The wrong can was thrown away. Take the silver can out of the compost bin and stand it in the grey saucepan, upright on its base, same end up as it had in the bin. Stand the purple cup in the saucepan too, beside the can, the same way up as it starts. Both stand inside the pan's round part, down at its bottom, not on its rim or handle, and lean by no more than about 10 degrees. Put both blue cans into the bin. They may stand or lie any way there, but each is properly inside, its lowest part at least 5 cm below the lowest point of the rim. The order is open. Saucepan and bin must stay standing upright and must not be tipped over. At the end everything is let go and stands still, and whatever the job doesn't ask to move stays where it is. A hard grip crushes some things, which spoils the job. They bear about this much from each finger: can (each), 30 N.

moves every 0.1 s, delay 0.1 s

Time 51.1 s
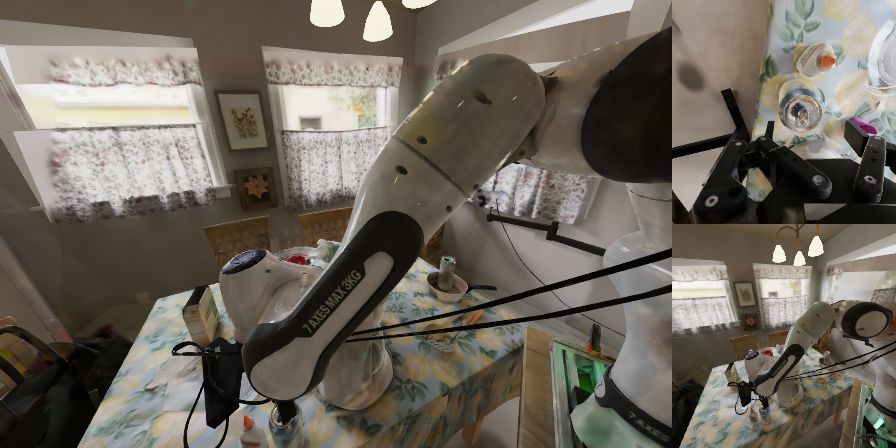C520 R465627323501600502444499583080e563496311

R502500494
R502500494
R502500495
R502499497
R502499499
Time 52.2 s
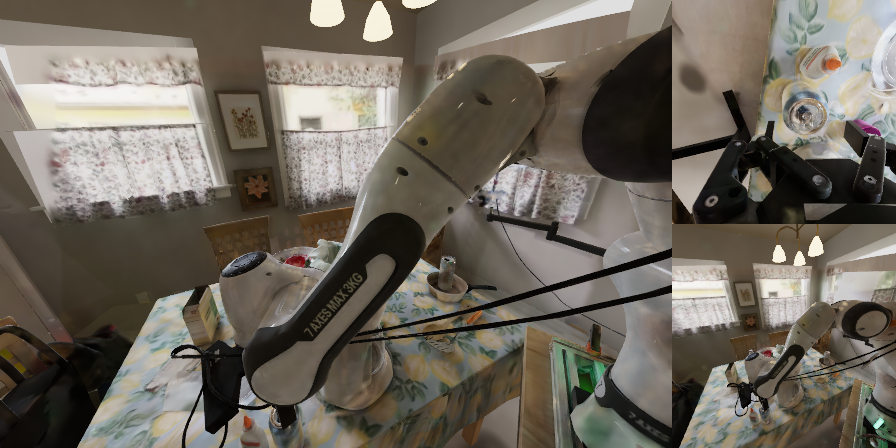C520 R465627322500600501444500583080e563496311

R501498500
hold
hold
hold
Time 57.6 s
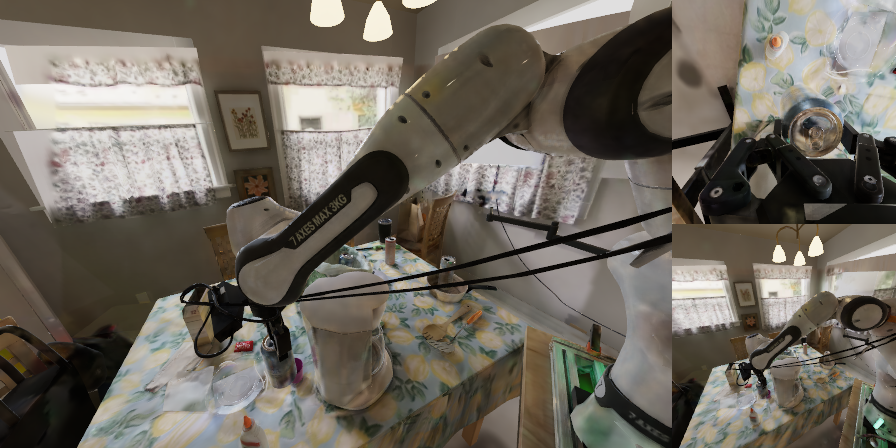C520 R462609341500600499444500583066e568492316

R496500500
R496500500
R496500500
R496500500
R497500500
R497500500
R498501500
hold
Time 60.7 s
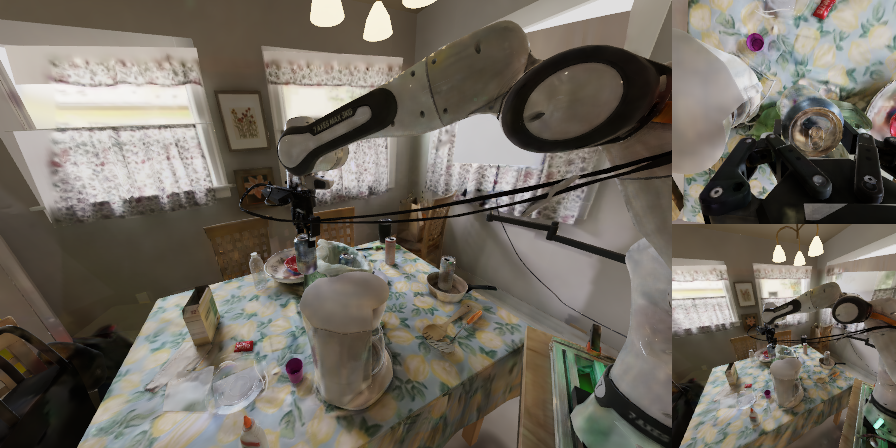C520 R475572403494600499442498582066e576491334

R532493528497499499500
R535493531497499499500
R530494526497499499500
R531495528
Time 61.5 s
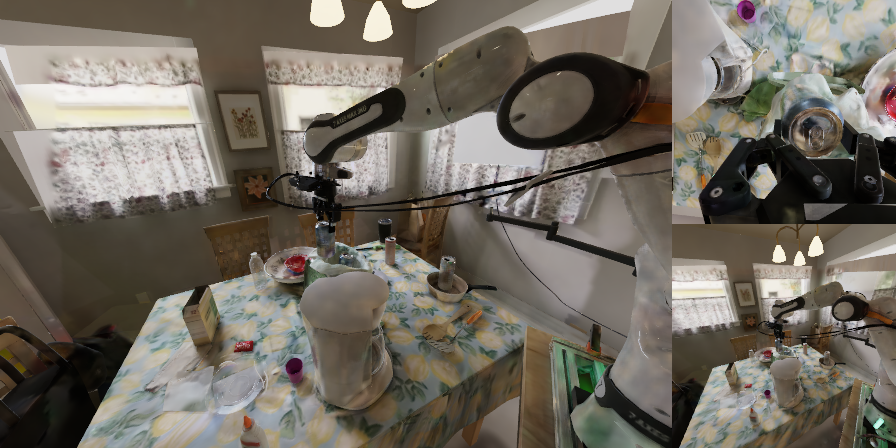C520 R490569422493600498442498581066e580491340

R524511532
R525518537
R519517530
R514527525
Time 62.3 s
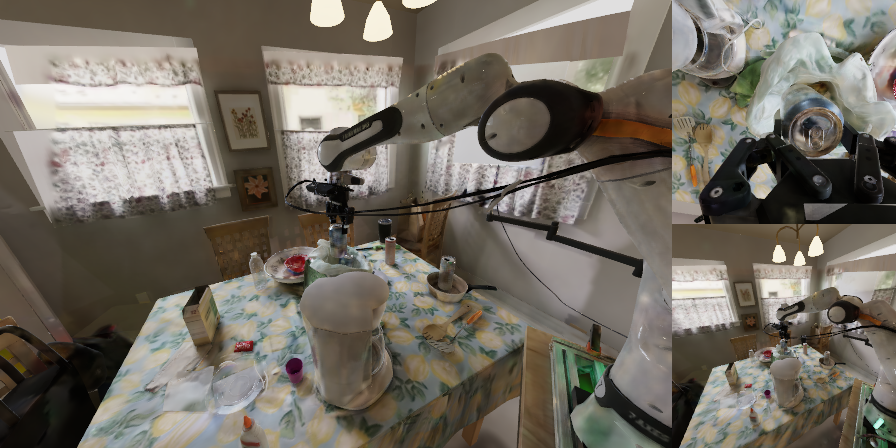C520 R500579435494600495441500581066e580495347

R506551510
R505551507500500501500
R505551506
R505547505
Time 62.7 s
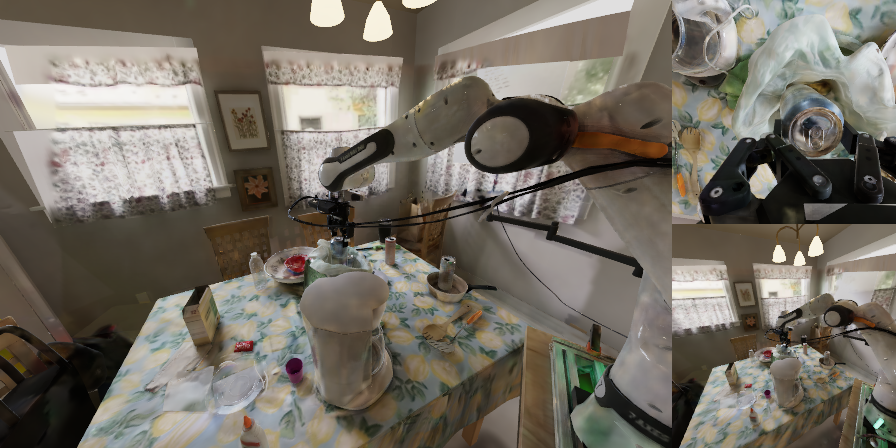C520 R500594437494600496441500581066e578499349

R505548504
R504549504
R503546503
R503547503
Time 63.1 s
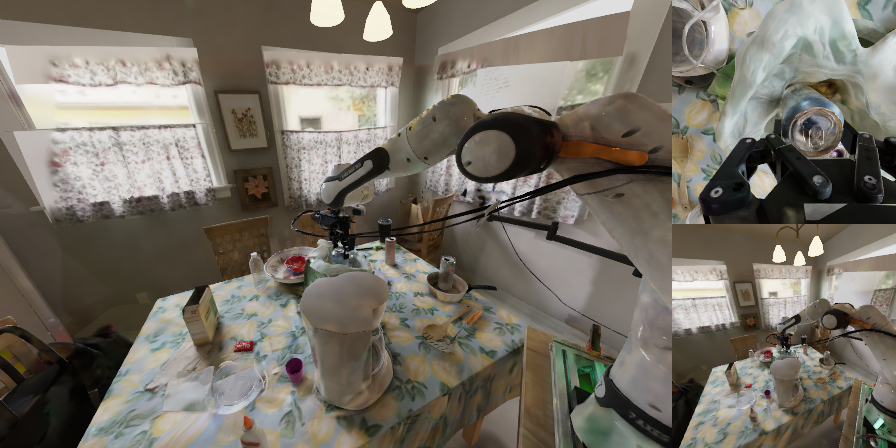C520 R500607438494600496441499581066e575503351

R502547502
R502541501
R503535501
R503523500
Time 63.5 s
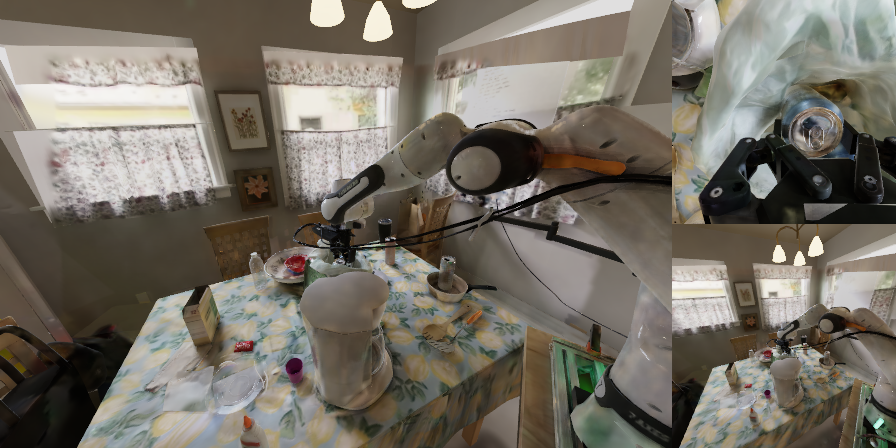C520 R500620438494600496441500581066e573508353

R504513499
R504507499499500501510
R504505499499500501510
R504504499499500500508
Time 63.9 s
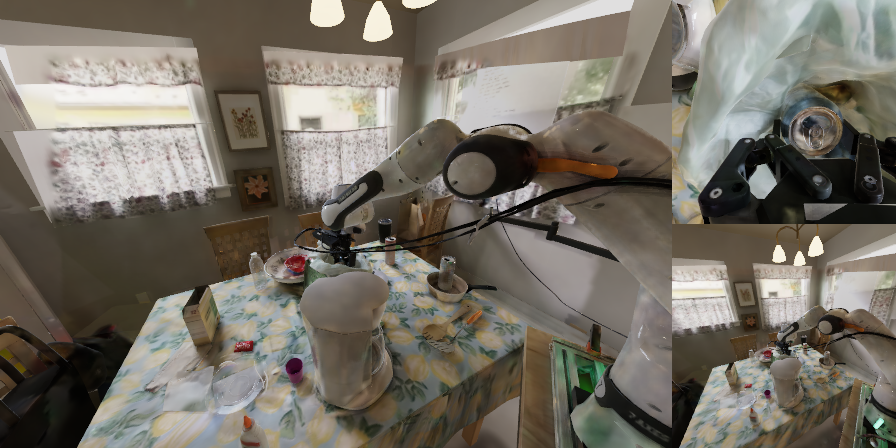C520 R500623438494600496441499581072e572510354

R504504499
R504504499
R504504499
R504503499
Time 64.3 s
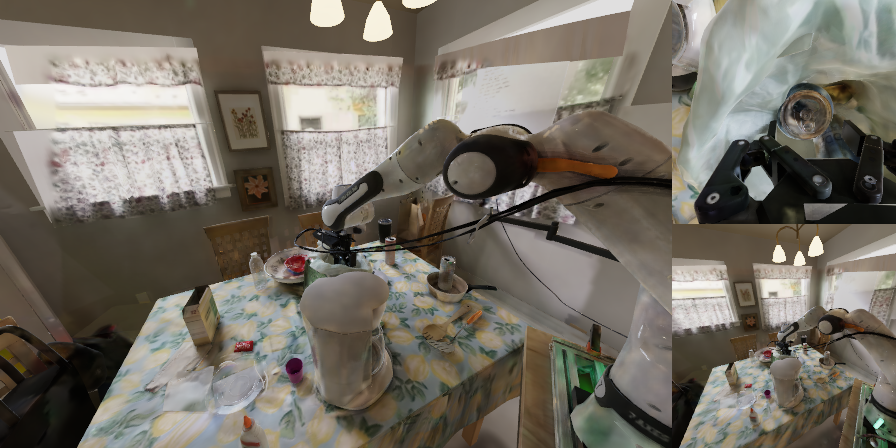C520 R501624438494600496441500581076e572510354

R502502500
hold
hold
R501486498499499499500
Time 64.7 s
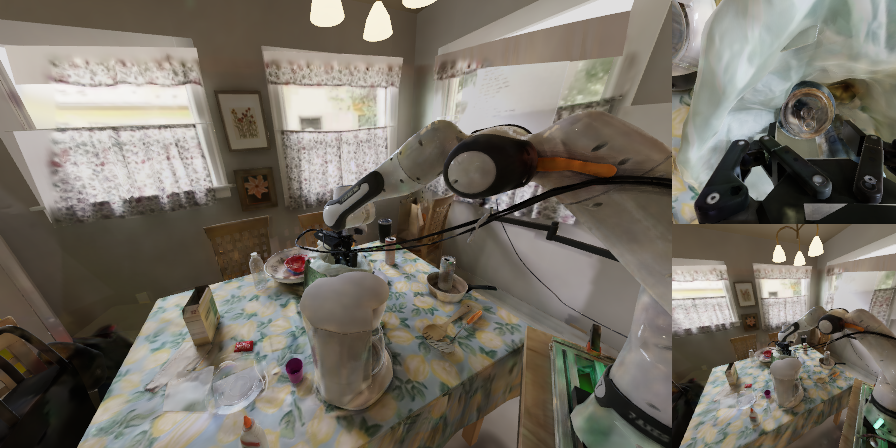C520 R501624438493600495441500581076e573510354

R503474496
R502454495
R501438494
R496430493
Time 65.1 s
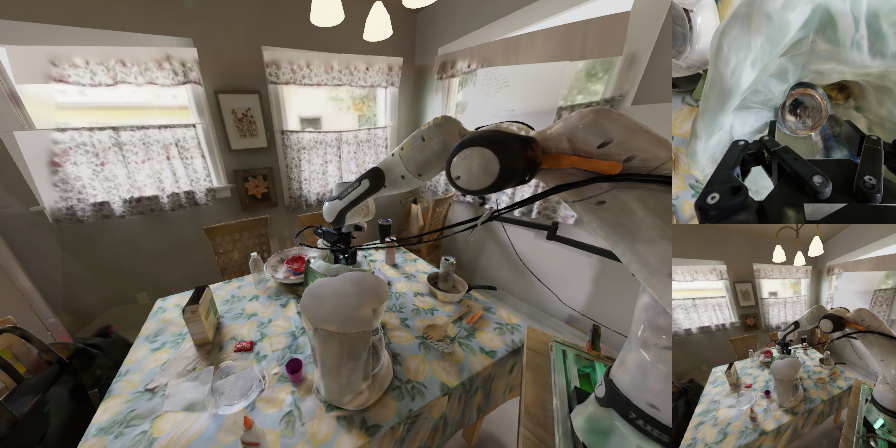C520 R500619438492600495441500581076e574508354

R492429493500500498500
R494450494
R497472494500502497500
R501491496500503496500
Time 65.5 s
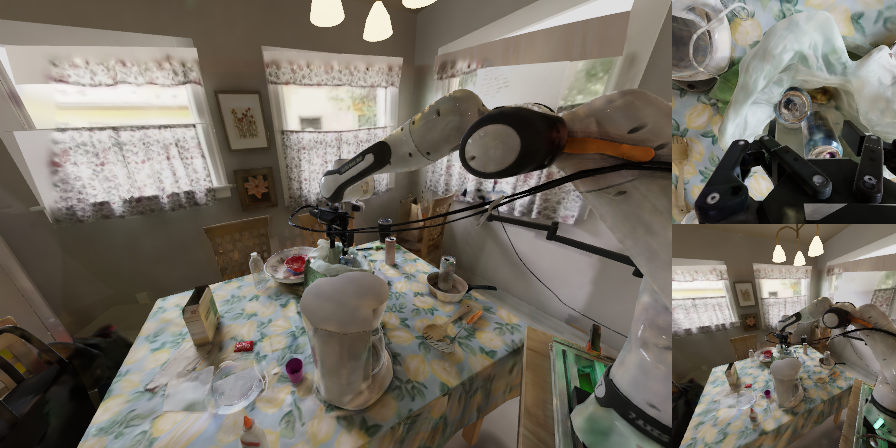C520 R497600437490599495439498579076e577501351

R504499497500503496500
R504501498500503496500
R504501498500503496500
R503500498500502496500
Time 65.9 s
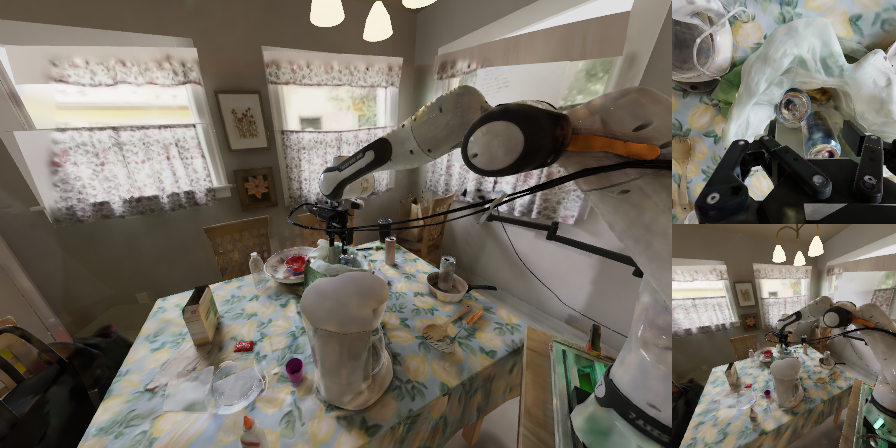C520 R497599436491599495440499580076e577501350

R502500499500501497500
hold
R500499502
R499499503
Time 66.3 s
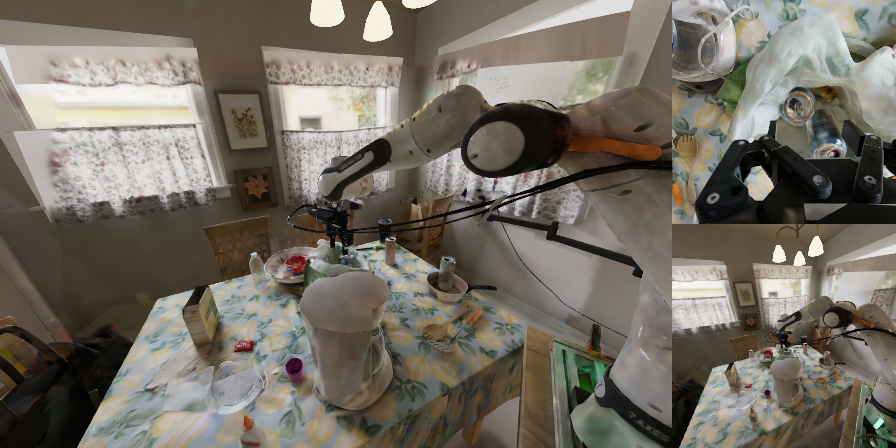C520 R498599435494600495441501581076e577501350

R499499503
R499500502
R499501502
R499501501
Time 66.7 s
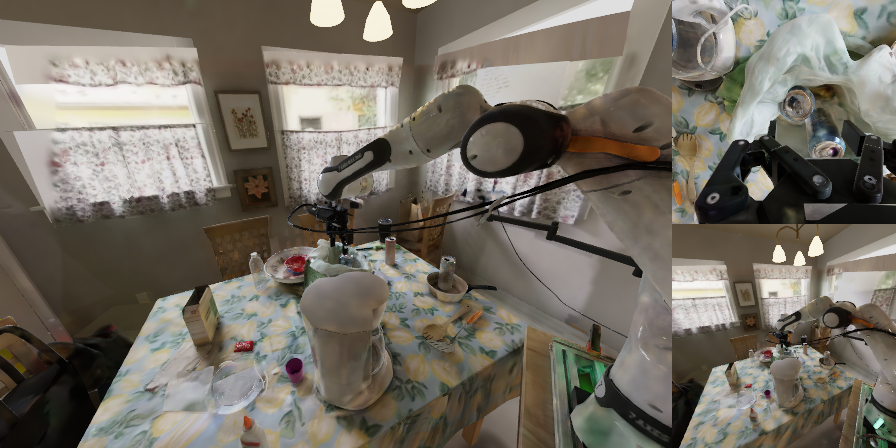C520 R498599436494600495441500581076e576501350

hold
hold
hold
hold
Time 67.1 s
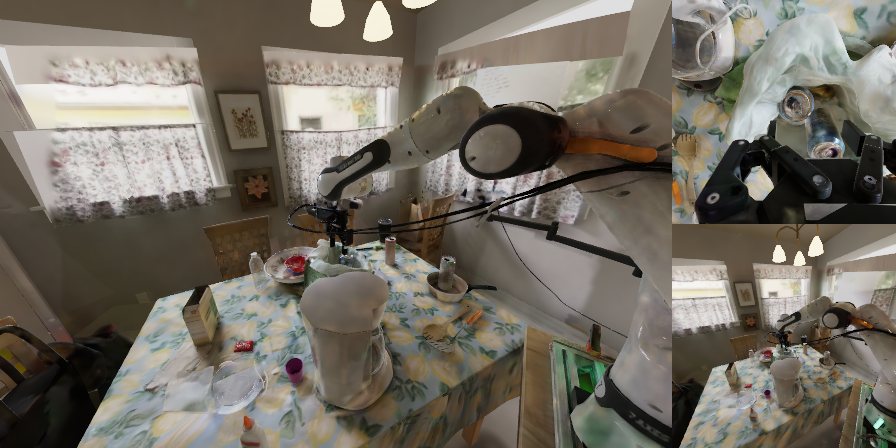C520 R498599436494600495441500581076e576501350

R491493490501499499460
R482487480501498497460
R481486478501498497460
R476486471503496495463
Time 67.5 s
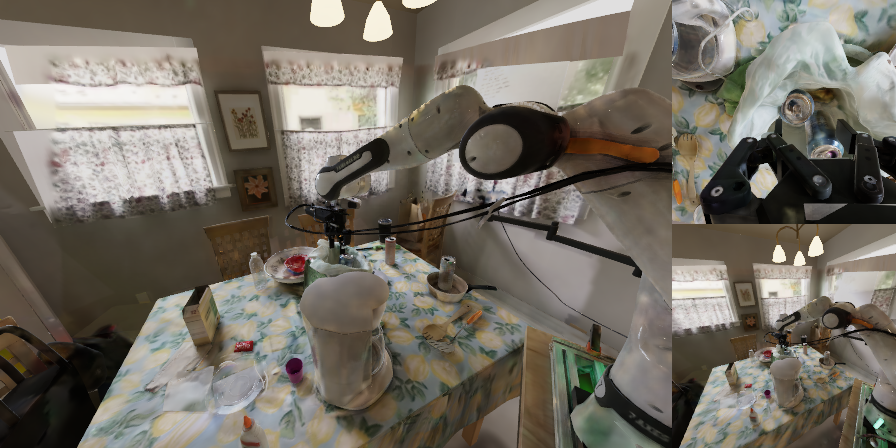C520 R496598434495600495440501580060e575501349

R476489468504494493472
R475490464505493491481
R481492473504495493490
R481494473505494492500
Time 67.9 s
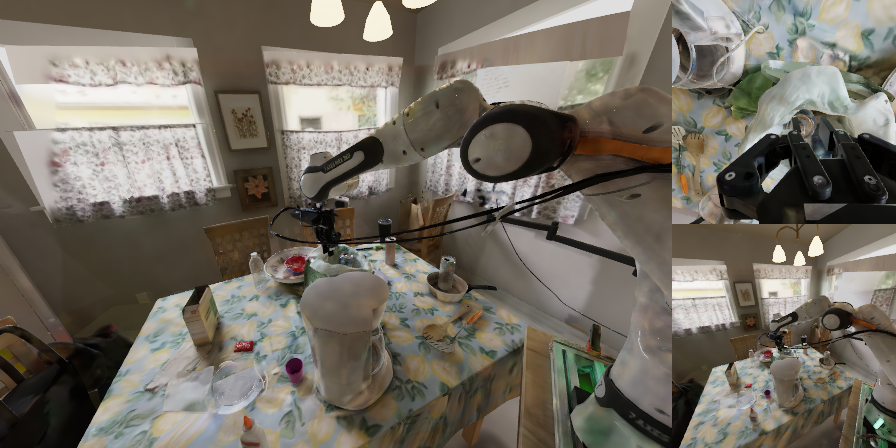C520 R488595424502600499435503576028e572501344

R481497473506493491500
R478499469507492489500
R480500475506494492500
R478502473506494491500
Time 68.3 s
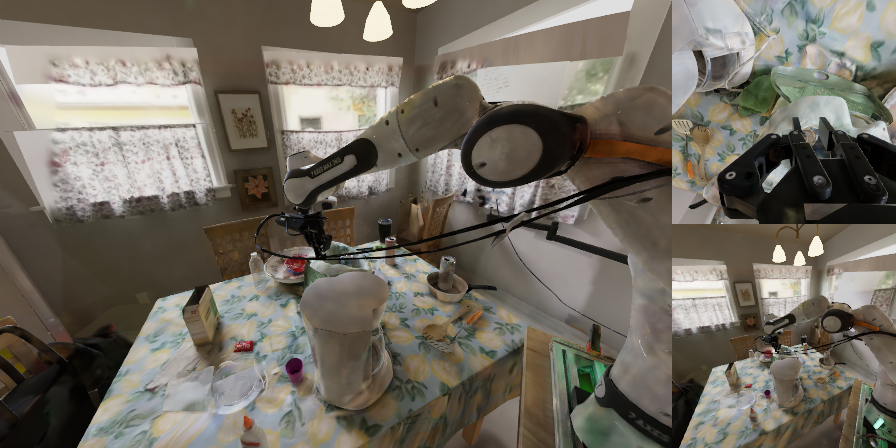C520 R482593415511599504430505571027e568502340

R478503473507493491500
R475503470508492490500
R479503477506493492500
R478506475506494493500
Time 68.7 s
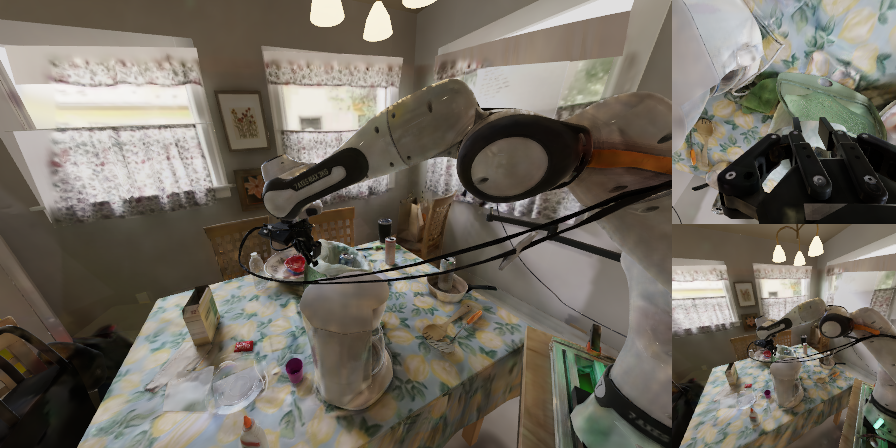C520 R476593405520597512425508566027e563505335

R478510474507494493500
R477512471508493492500
R481511476506494494500
R481515474506494494500
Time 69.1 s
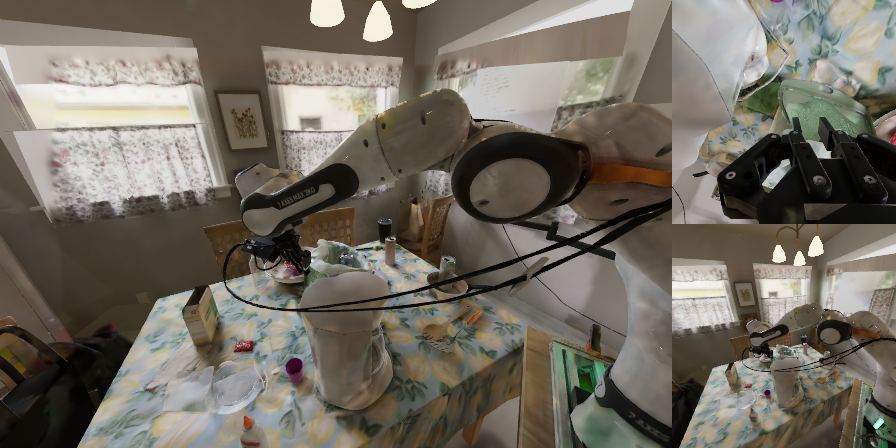C520 R470595396527594519422509562027e558510330

R482519474505495495500
R481523472506495495500
R485519479505496496500
R486524479504497497500
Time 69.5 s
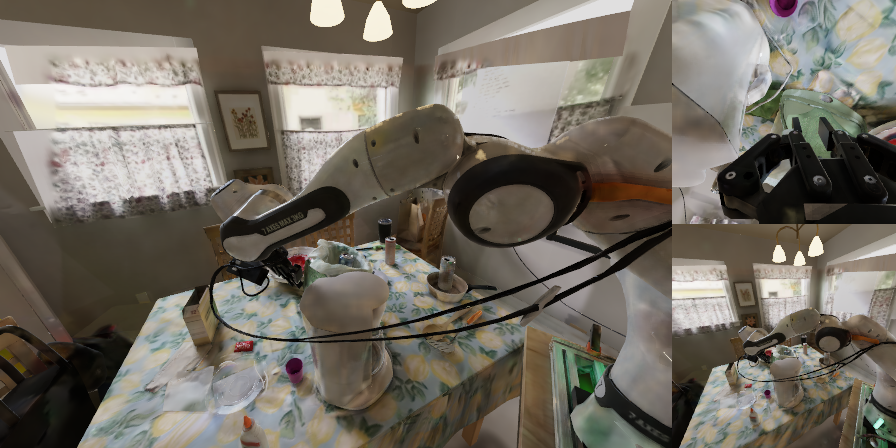C520 R465600387531592526419511558027e553515326

R487528479503498498500
R488534477502498498500
R490527482
R490531482
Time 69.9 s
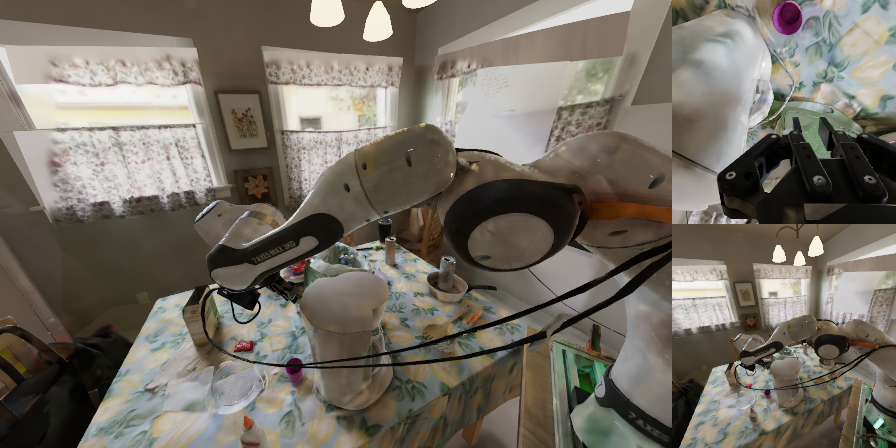C520 R462608380533590529419512557027e550520322

R490533482
R489539480
R489532484
R489536483500499503500
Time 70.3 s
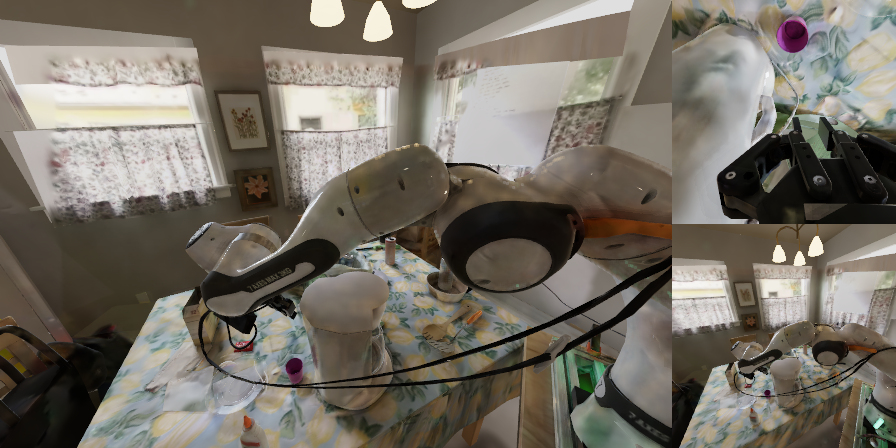C520 R461617375535589530419513557027e548525320

R488537482499499503500
R488539482499499503500
R489536483499499503500
R489533486498499503500
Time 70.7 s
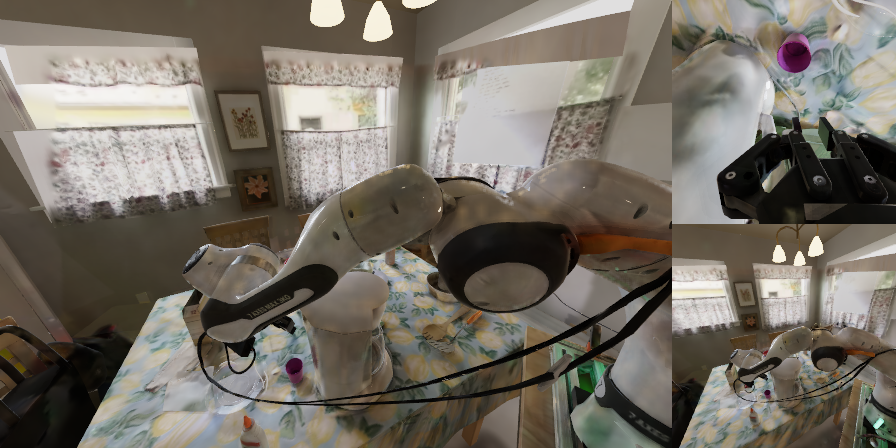C520 R460627370535588531419512557027e546529318

R490528489498499503500
R491524492498499504500
R491521493497499504500
R492518493497500504500
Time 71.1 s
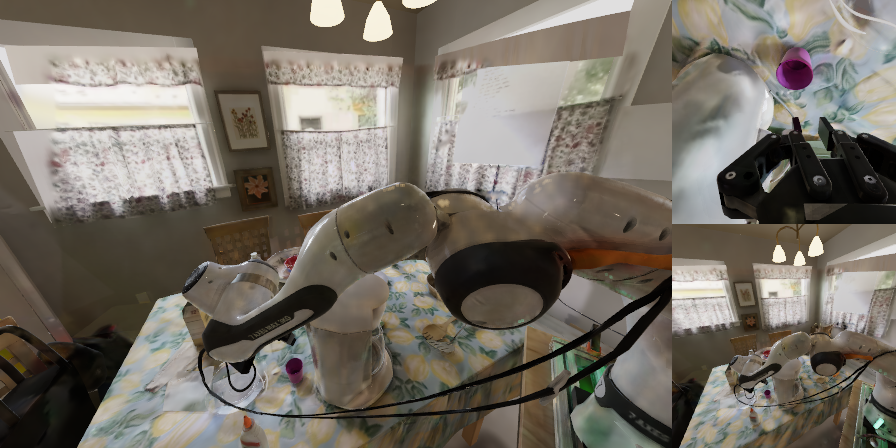C520 R460634368535588532418512556027e545534318

R492516493497500503500
R492515493497500503500
R491515492497500503500
R492516492497500503500
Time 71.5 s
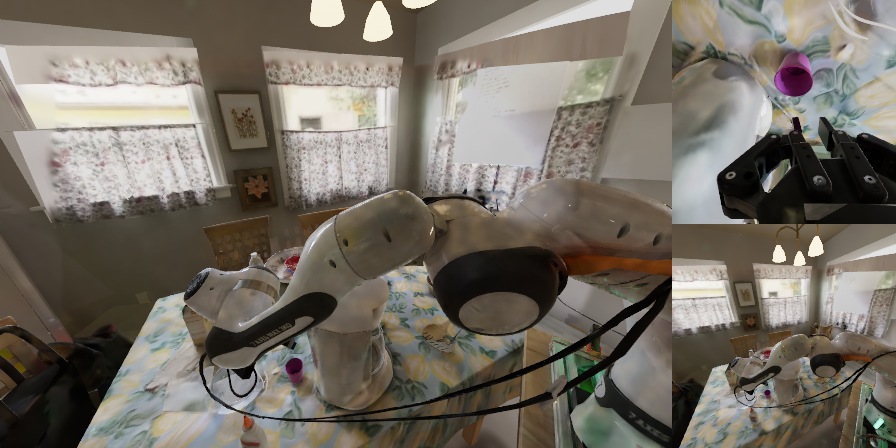C520 R459638368535588533418512556027e545536318

R492513493497500503500
R493510493497500503500
R493507494497500503500
R493506494497500504500
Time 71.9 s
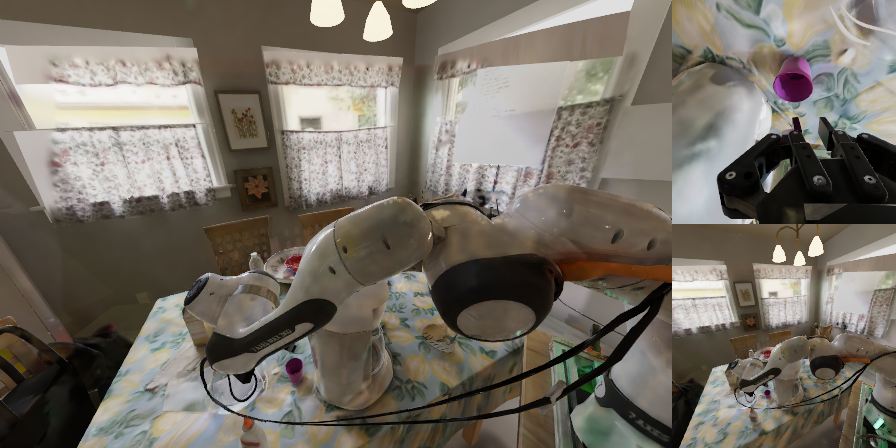C520 R459640368535588533418512556027e544538317

R493505494497500504500
R494505494497500503500
R496505494497500502500
R498505496497500502500
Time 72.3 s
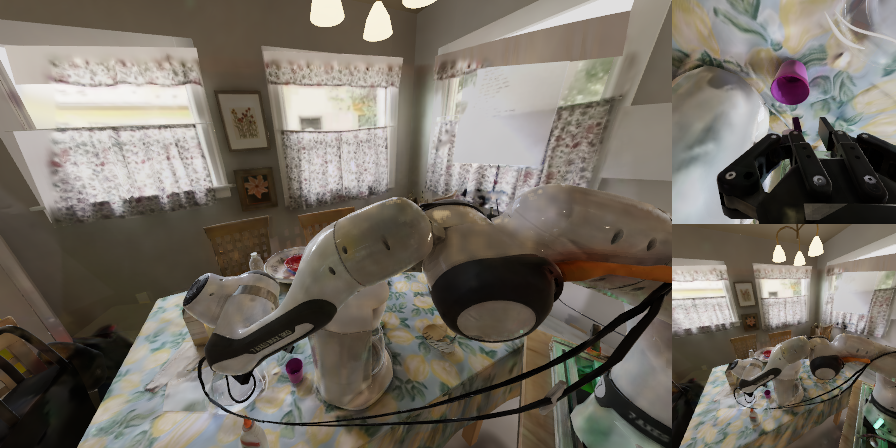C520 R458640367534588533418511556027e544538318

R499504498497501501500
R501502499
hold
hold
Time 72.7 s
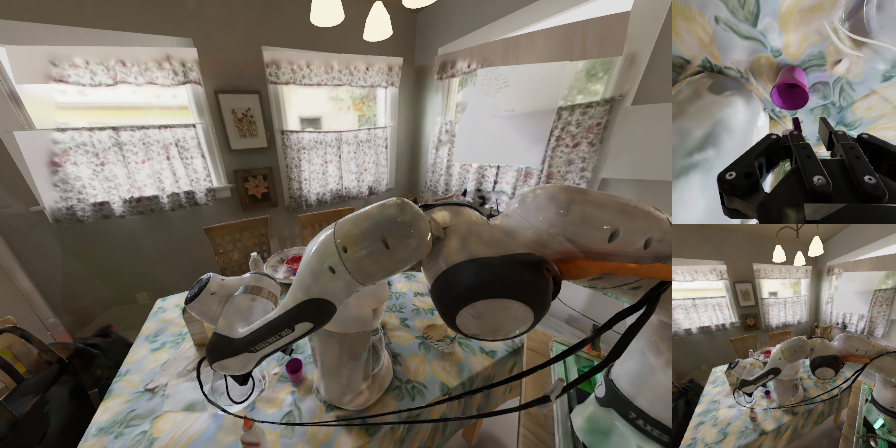C520 R457641366533589530418511556027e544538318

hold
hold
hold
hold
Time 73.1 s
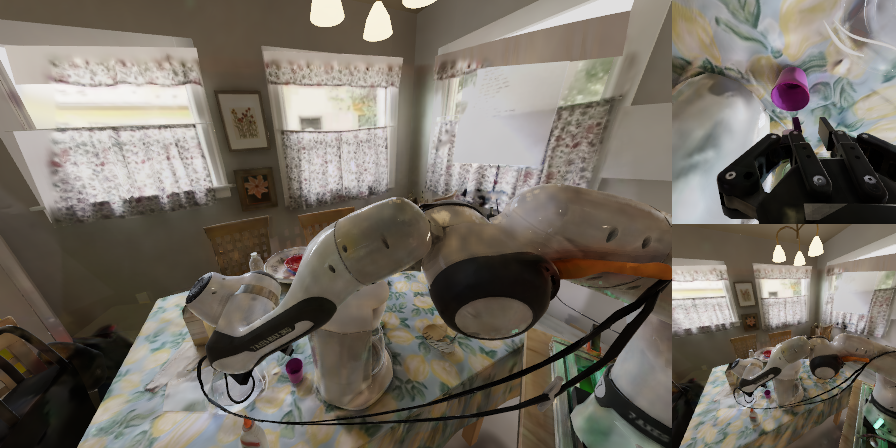C520 R457642366533590530418511556027e544539318

hold
R498511502500499501500
R496523503500498502500
R497534503
R499542503
R501540503
R501535502501500500500
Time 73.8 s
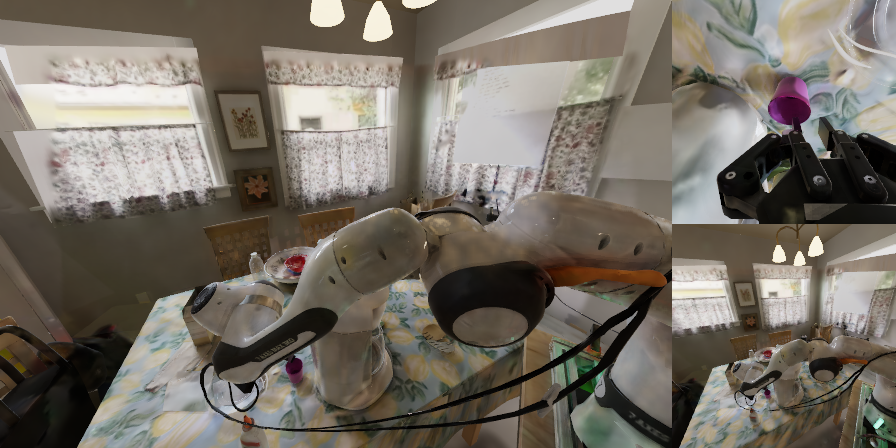C520 R458650366532590530417511555027e544542318

R500522502
R499512502501501500500
R497505503
R496501503
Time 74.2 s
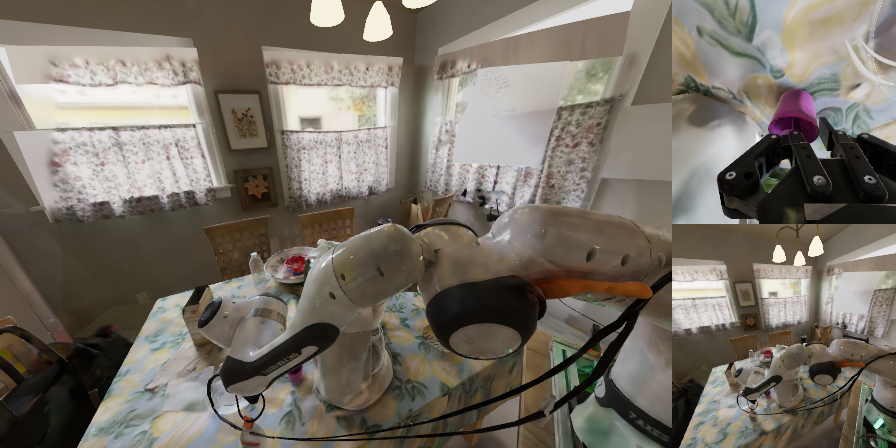C520 R459656366533590530417512554027e543546319

R497501503
R499501503
R500502502501502500473
R500502502501502500473
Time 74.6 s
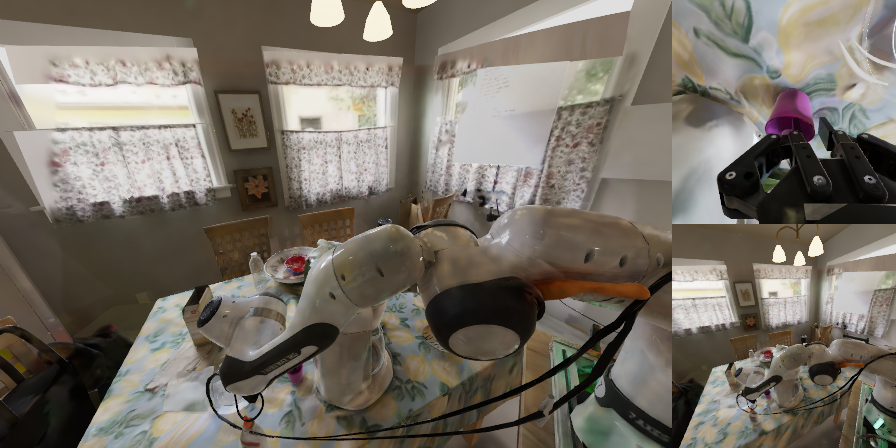C520 R458656366532590530417511555026e543547319

R500502501501501500476
R500501501500501500485
R501500501500500500491
R501500501500500500492
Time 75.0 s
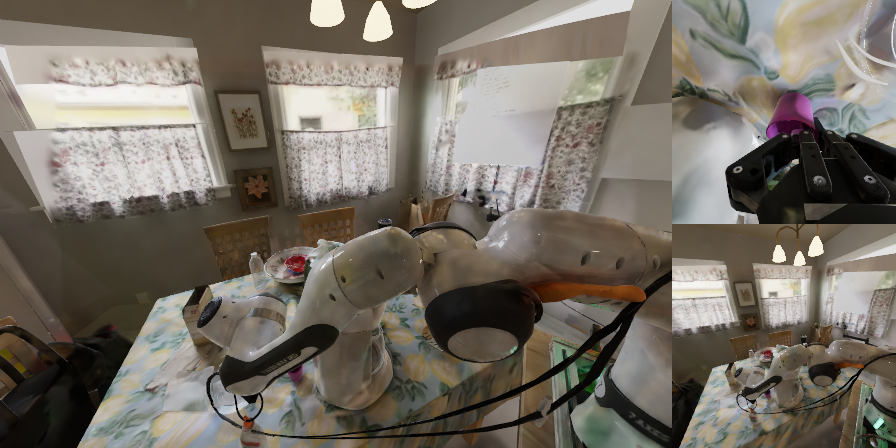C520 R458657366532590530418511556008e543548319

R501500501500500500492
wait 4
R503490501500500499492
R506480501500501498492
R506463505
R506448508
R504436514
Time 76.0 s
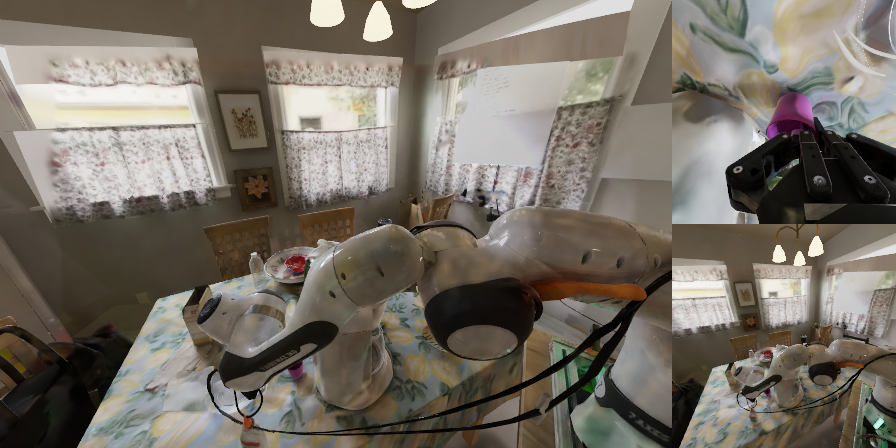C520 R458653368533589530418511557008e544546319

R505430518
R506430522
R507432524498498499492
R507435525498498499492
